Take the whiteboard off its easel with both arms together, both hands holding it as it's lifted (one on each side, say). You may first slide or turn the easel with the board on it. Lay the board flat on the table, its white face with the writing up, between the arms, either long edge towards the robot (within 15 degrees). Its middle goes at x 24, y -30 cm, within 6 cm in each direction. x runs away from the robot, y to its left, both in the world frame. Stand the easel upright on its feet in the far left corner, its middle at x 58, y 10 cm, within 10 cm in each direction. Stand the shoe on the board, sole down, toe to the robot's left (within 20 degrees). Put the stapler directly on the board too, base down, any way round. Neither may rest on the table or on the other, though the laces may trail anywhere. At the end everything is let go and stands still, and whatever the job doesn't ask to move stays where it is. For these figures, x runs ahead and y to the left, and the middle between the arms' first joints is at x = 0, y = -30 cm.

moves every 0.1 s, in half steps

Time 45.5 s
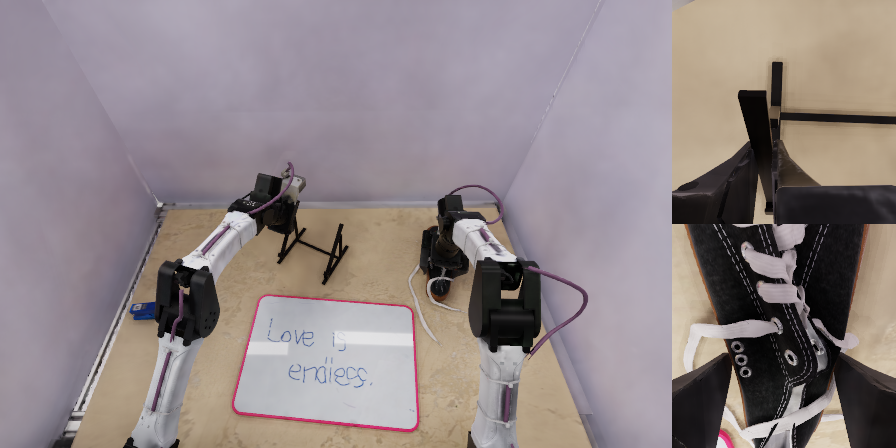C550 R570716387508596528598498481071 L465704419530573562591499458012

R443390474520446505490 L453452496500496500490
R433400473522440504490 L429442496502492499490
R440420485522450504490 L434446501504492499490
R440434491520452505490 L423458500503490497490
R444444490521454507490 L422478496501490498490
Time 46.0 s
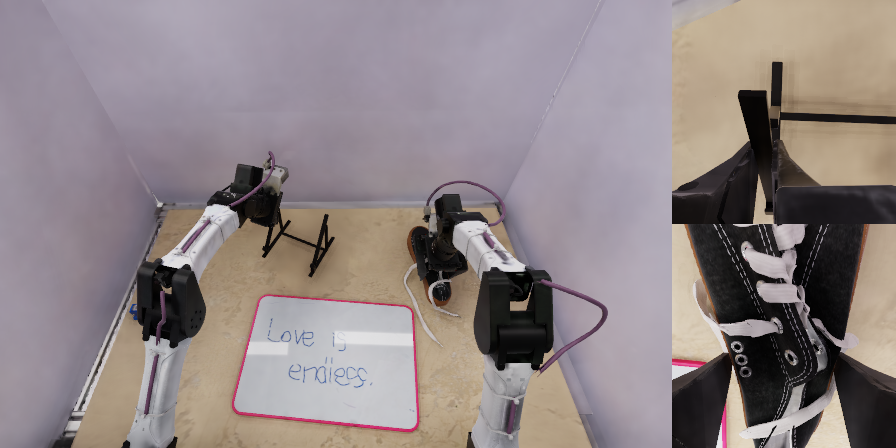C550 R564708379499596529600499507071 L453696419526572564593500463012

R448446491521456507490 L430500492498490499490
R443440488524454506490 L424500496499488498490
R439434496527452507490 L418490503503488497490
R439436498527454507490 L424486504505488497490
R437438496527452509490 L421480505507488496490
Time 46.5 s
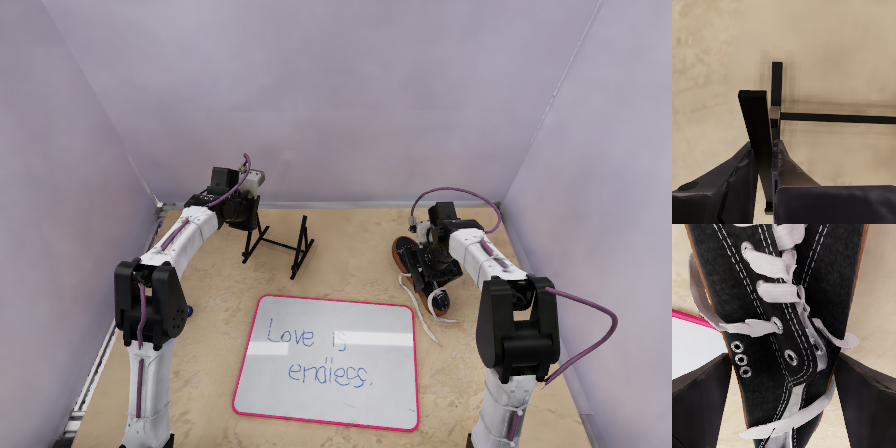C550 R558707372491596527596501529071 L437697417519575564596500471012

R436444492525450510490 L417480508507488496490
R440448493525454510490 L427486505505490497490
R438448492525452510490 L422488504505488497490
R435448491526450512490 L419492501505488497490
R438450492526454512490 L428494501505490497490
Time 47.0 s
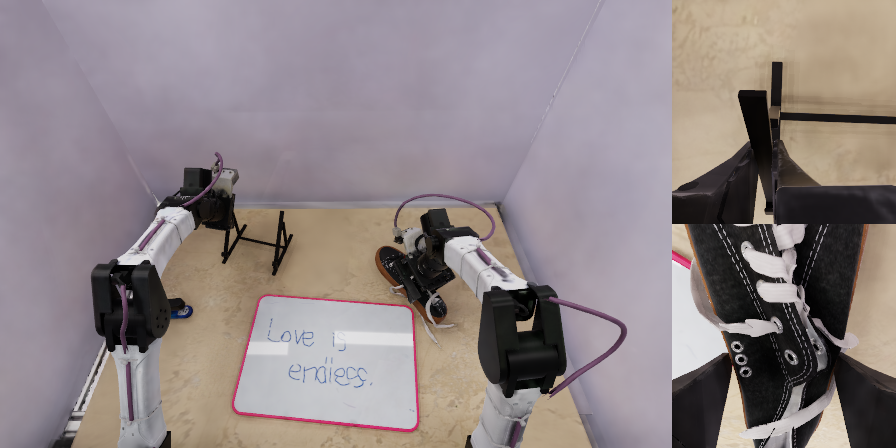C550 R552706365483596524587502550071 L421696416513574565598500480012

R435450489524452512490 L422492502505488497490
R433452489525450514490 L419490505505488497490
R435454491525454514490 L426492503505490497490
R434456485523452515490 L422494502505488497490
R431456483523450515490 L418494502506488498490
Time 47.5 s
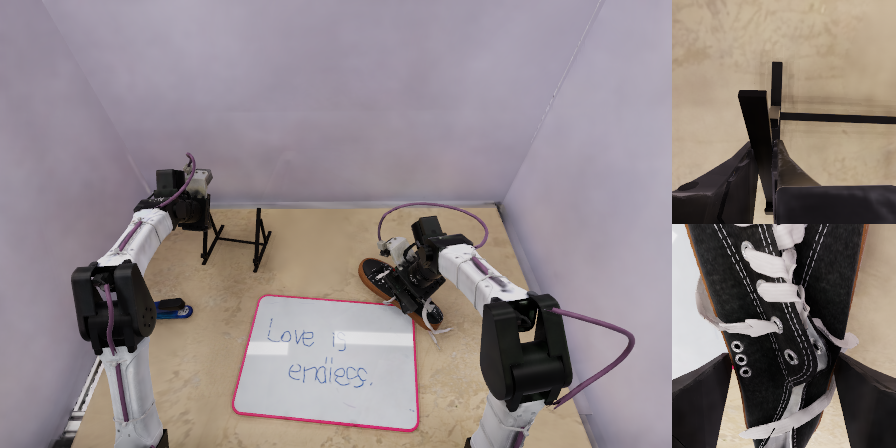C550 R545705359476595521573503568071 L405696415507574567599500490012

R434456487523454515490 L428494501506490498490
R431458481521452515490 L422496502504490499490
R430460478519450516490 L418498502503490497490
R434462478519454516490 L426498501503490497490
R432464471517450516490 L422504502503492497490
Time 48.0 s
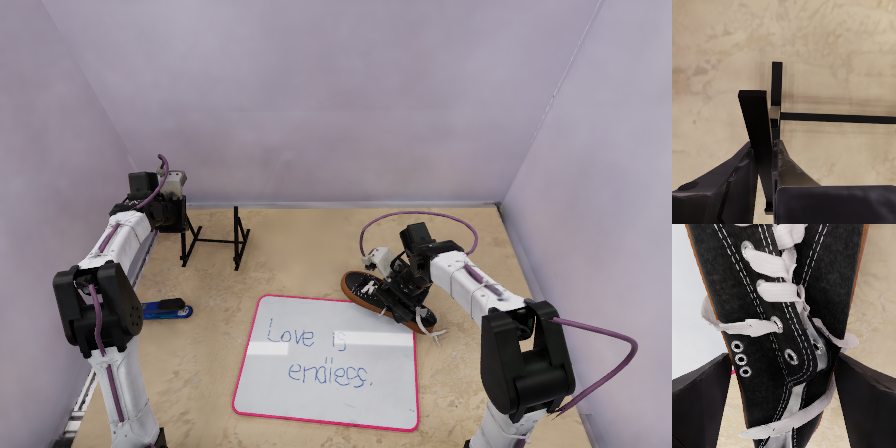C550 R538705354470594517555502583071 L389696413500574567600500499012

R430466465515448517490 L419510505503492497490
R436466470515454517490 L434512508503496497490
R430470463513452517490 L439524510
R429474459513454517490 L449542512
R434474462510458516490 L464550512
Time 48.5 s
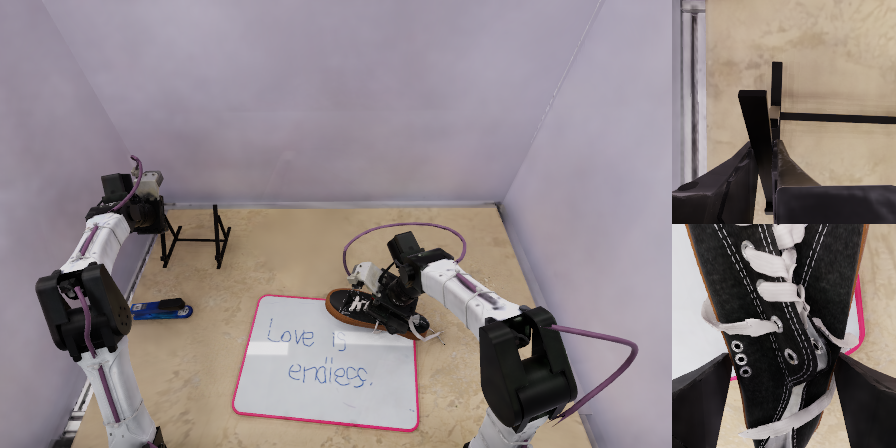C550 R531706347466594510534502594071 L376695412497573569600501504012

R437478465511466518490 L479554514
R441480474511474518490 L490548515
R448482477511480518490 L496542518
R448480483513482517490 L498542515
R448476491515484519490 L497548513
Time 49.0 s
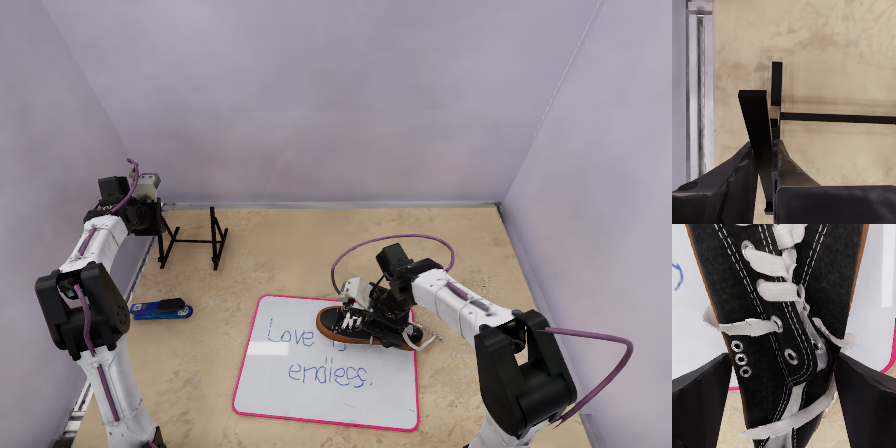C550 R527708341466594504524504597071 L374697413497572570600501503012

R449474495515486519490 L498552509
R451474497513486519490 L498556507497500495490
R452474498513488519490 L497558505497500495490
R454474498513488519490 L499558504495500495490
R458472499513490519490 L499556502495500495490
